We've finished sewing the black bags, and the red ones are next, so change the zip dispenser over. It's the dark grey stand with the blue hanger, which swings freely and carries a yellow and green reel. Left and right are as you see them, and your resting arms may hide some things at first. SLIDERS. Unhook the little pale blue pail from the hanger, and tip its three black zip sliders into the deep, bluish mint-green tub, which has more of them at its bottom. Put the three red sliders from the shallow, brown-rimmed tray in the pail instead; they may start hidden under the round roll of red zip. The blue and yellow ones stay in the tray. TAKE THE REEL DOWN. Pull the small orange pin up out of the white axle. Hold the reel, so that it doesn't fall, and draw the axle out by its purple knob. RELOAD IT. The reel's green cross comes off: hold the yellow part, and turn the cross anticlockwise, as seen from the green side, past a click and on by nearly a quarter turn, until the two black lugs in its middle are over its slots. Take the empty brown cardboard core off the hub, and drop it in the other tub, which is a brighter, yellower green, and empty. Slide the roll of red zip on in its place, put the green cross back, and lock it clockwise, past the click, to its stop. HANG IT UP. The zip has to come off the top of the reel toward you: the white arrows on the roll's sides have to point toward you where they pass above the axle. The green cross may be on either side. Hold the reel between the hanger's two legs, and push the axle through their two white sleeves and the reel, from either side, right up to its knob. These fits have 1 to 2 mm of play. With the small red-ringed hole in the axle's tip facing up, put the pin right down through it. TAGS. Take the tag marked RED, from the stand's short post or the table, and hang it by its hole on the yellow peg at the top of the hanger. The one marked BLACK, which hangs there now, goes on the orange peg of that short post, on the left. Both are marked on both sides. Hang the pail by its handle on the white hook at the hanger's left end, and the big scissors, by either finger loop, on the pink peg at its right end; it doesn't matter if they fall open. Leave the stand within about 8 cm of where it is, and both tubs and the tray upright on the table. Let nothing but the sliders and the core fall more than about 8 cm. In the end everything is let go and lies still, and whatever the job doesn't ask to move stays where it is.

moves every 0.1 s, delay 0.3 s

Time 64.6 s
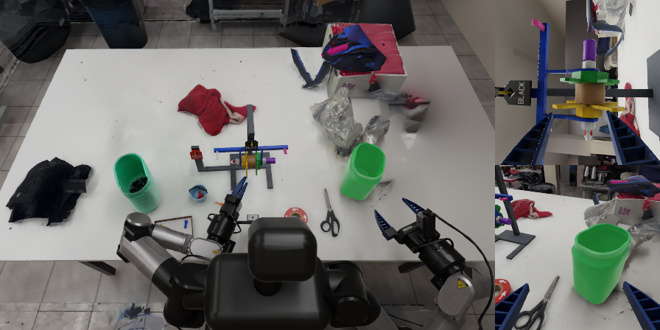C560 R615731346465528589593498537102e613752242 L496754383542486589505599514060e406741327

hold
hold
hold
R499500502e501501501
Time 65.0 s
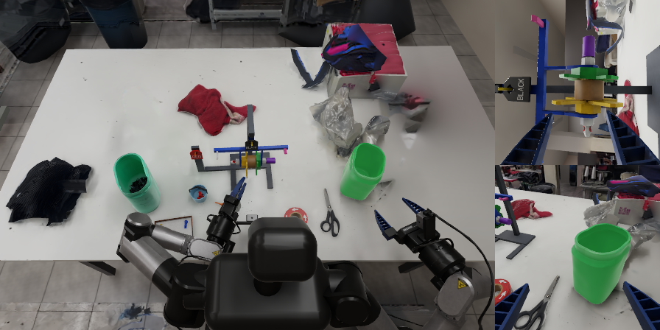C560 R615731346465528589593498537102e613752243 L495754383541486590505599514060e407741327

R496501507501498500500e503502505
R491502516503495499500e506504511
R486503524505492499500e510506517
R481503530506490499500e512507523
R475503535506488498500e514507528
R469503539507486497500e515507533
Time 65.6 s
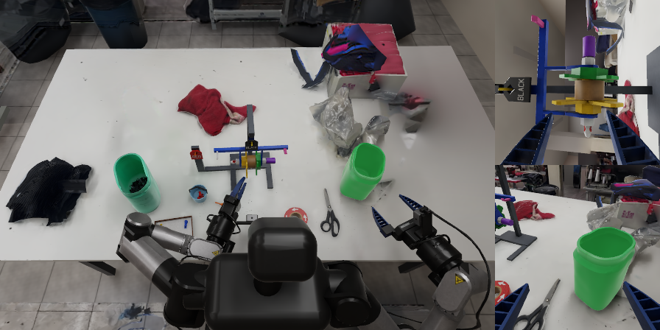C560 R612732351461526588591495541102e615753246 L495754383542486590505599514060e406741327

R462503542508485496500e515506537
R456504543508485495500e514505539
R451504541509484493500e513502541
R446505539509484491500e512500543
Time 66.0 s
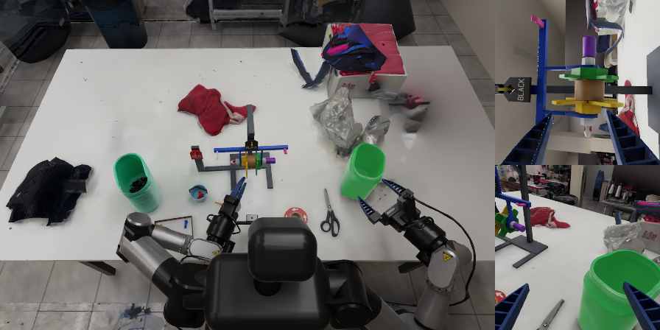C560 R602733365448520583582487555102e620756257 L495754383542486590505599514060e406741327

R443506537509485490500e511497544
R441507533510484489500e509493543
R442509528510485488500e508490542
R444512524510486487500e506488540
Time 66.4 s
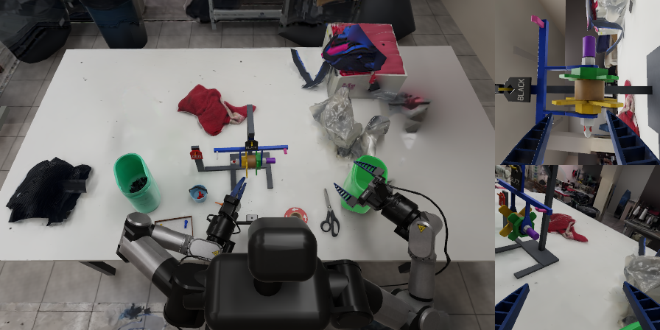C560 R582735381433516573567470568102e625756273 L495754383542486590505599514060e406741327

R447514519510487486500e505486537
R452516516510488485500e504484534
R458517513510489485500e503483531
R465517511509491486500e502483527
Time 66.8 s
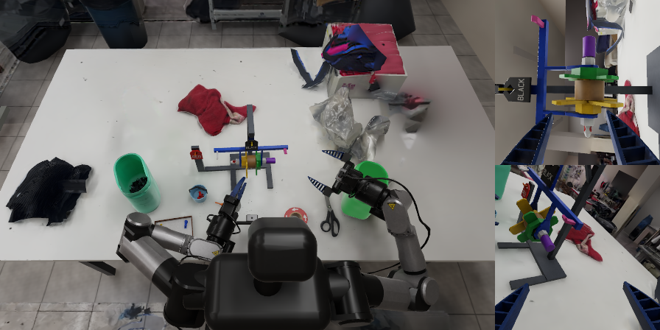C560 R559739391423519561545449573102e627753289 L495754383542486590505599514060e406741327

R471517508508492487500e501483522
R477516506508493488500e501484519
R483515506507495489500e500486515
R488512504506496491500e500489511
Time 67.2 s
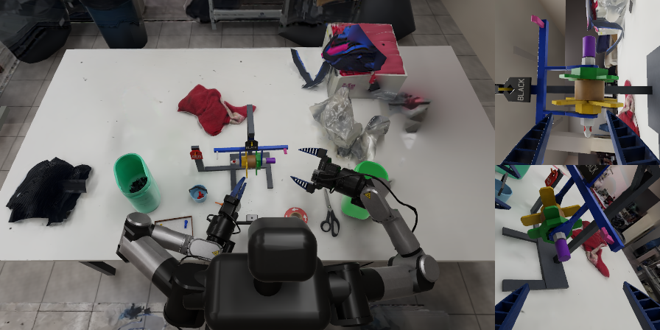C560 R543746396419526553523432569102e628746301 L495754383542486590505599514060e406741327

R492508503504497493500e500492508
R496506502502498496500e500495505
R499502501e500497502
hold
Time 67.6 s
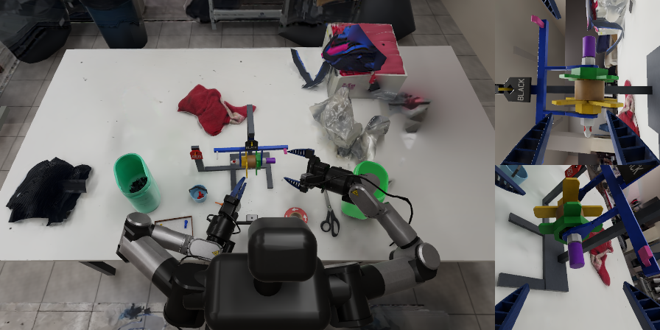C560 R537751398420533550508423563102e628741306 L495754383542486590505599514060e406741327

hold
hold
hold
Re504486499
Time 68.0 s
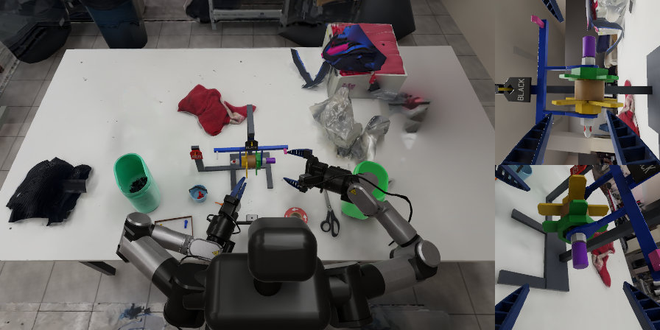C560 R536752398420534549505422562102e628739307 L495754383542486590505599514060e406741327

Re508471499
R501502500e508464499
R501502501e506462500
R502501501e504458501
R505501503e502454500
R508501505500503500500e500455500
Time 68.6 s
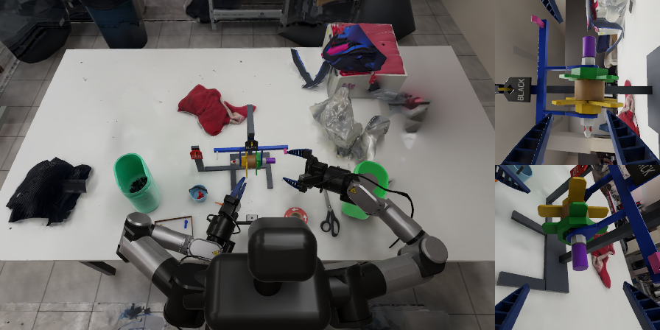C560 R535752398419534548505422562102e630731307 L495754383542486590505599514060e406741327

R510501506500504500500
R512500507500505500500
R512500507500505500500e500479497
R511500507500504500500e500480498
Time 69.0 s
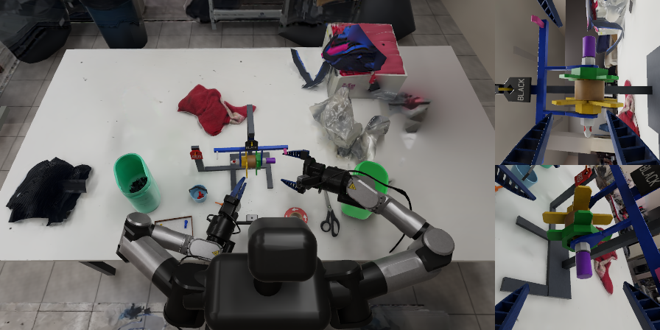C560 R533752396418534546503422562102e631721309 L495754383542486590505599514060e406741327

R508503504499503500500
R506501503
R504501502
hold
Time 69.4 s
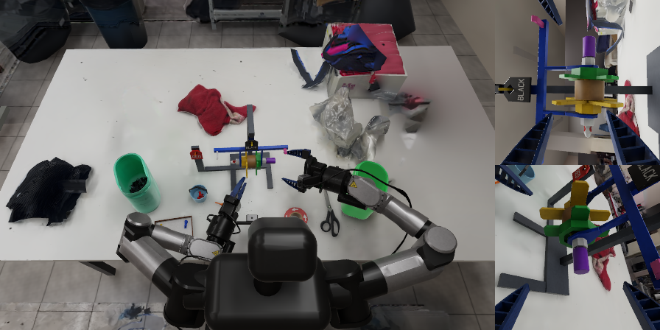C560 R535752398419534548504421562102e631717308 L495754383542486590505599514060e406741327

hold
hold
hold
hold
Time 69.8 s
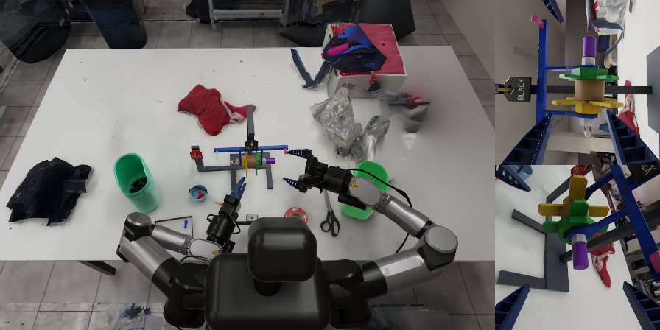C560 R536752398420534549505422562102e631716308 L495754383542486590505599514060e406741327

hold
R499500500499500498460 L500500505498496501500
R498501500498500497460 L499500510496493502500
R495500501497499496460 L501498512495489501500
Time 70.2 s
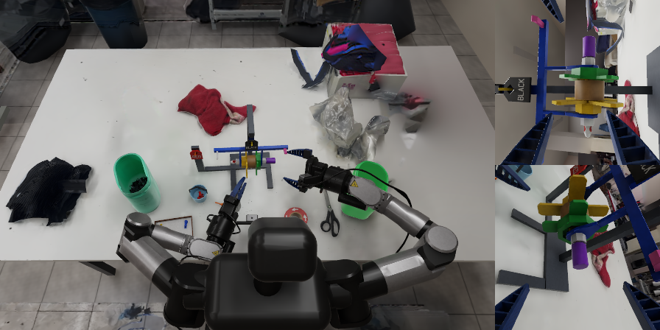C560 R536752398420534549505422562102e631715308 L495754383542486590505599514060e407741327

R493502502496498495467 L500498513494484501500
R490501507498497498479 L502498509495486500500
R488501509499496501492 L502498507498488499500
R488502510498496502500 L500500507498488500500e524531500
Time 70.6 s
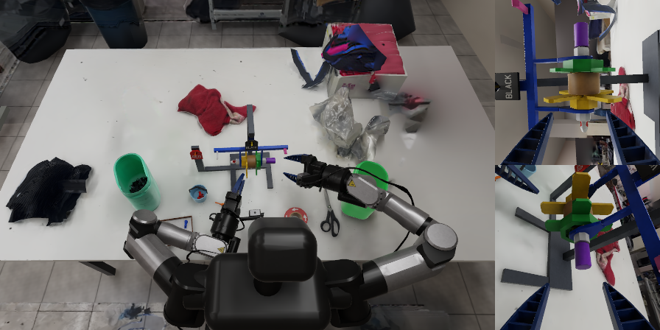C560 R535753398421539548501424565051e629713310 L494755387529493595500600508060e412744331

R492499507499497502500 L501500504498493500500e513529493
R491499507500497502500 L497502505498492498500
R490502508499497502500 L498502507498490500500
R488503509499497502500 L500501508498489500500e528524498
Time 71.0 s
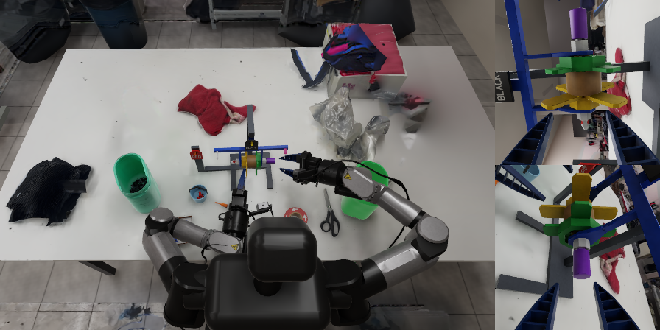C560 R531754401419540542498425566037e627716316 L494754390513496599498600504060e424753336

R492500506 L500499505499493500500e516524491
R495500503 L499503507498497499500
R496501502 L500503511499498499500
R495502502 L500501512e503512492
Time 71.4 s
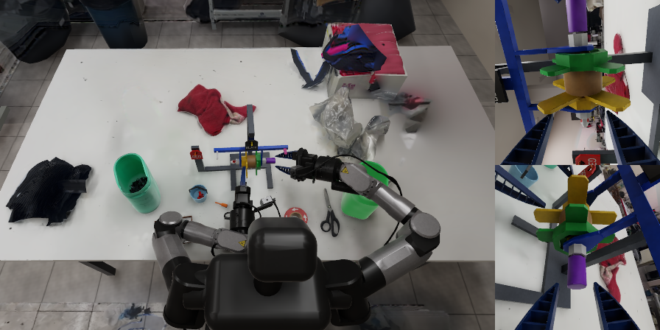C560 R527754404416538539497425566037e625720320 L494753392501498600497600502060e431760335

R495503502 L501500511e503516488
R495502502 L498503510
R496502502 L498503509499498500500
R497502502 L500502508e506512491
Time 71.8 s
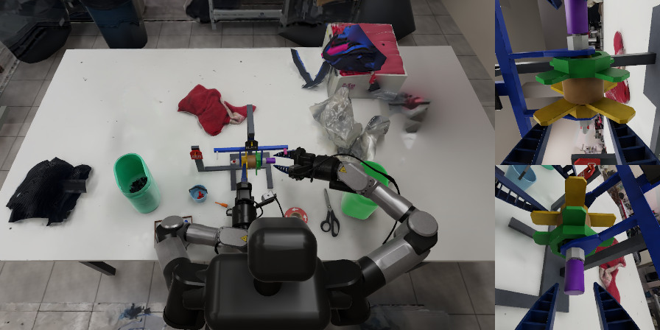C560 R526754405416537539497425566037e624721322 L495753396499499600498600501060e433765332

R497503502 L501501507e507516489
R497502501 L498503505
R498502501 L498502505
R498502501 L499502505e504509493
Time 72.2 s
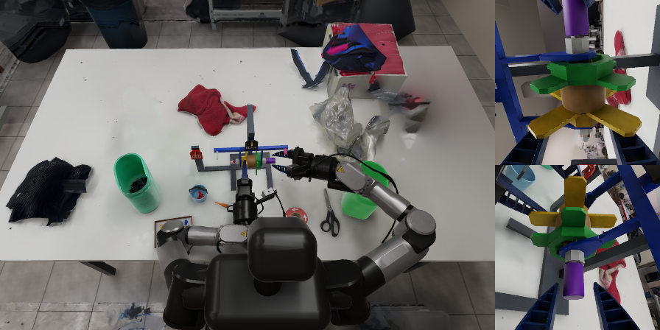C560 R524755406416537539497425566037e623721323 L495753400498499600497600501060e434769330

R498502501 L499502505e505511491
R498501501 L498503505
R498501501 L499502505
R498502501 L500502504
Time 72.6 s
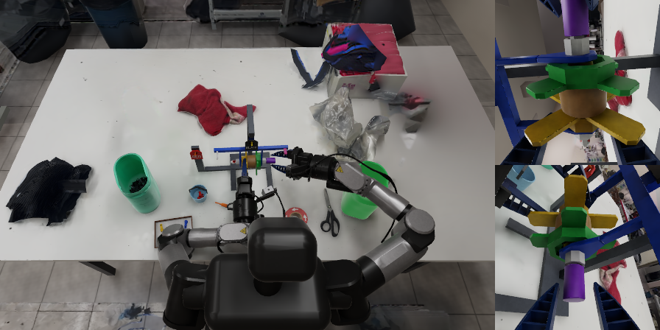C560 R523755406416537539497425566037e622722323 L495754402498499600498600501060e435771327

R499502501 L500501504e505507494
R499502501 L500500505e506508493
R498502500 L498503505
R500500500 L500500500500500500500
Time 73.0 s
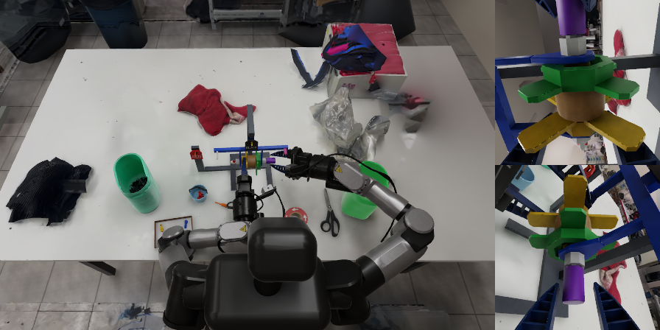C560 R523755406416537539497425566037e622722324 L494754403497499600498600501060e435773326

R500500500 L500500500
hold
hold
hold
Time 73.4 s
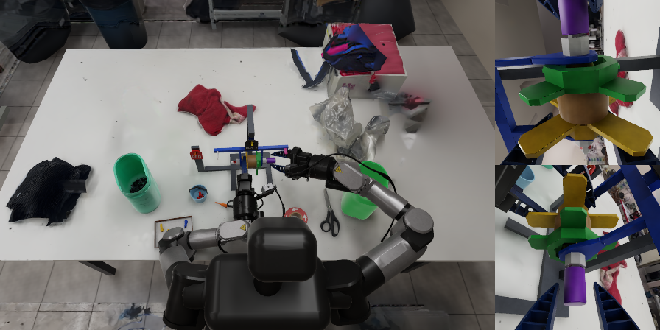C560 R523756406416537539498425566037e622722324 L495753404497499600497600501060e436774325

hold
hold
hold
hold
hold
